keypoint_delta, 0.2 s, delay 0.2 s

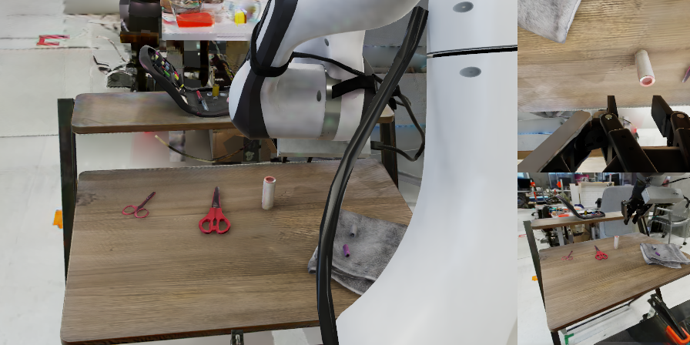R 95 560 931, -5 89 45, -100 -1 -9, 39. Camera 704, 3 54 84, 100 -5 0

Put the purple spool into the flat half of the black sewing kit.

R533509447496498502505498504
